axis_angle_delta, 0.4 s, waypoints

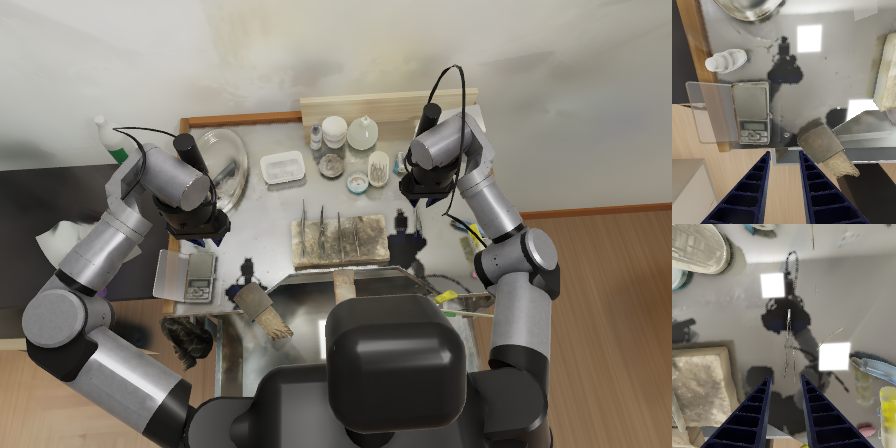R 491 -204 82, 9 1 -100, -3 -100 -1, 30. L 390 293 165, 2 0 -100, -2 -100 0, 29. Camera 7 42 1067, 41 -3 -91, -7 -100 0

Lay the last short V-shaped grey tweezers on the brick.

right position: 0.2 -0.2 -2.4; rotation: -0.21 0.87 -0.45 2.3
left position: -1.9 4.5 1.2; rotation: -0.53 0.53 0.67 0.8; gripper: 3.0
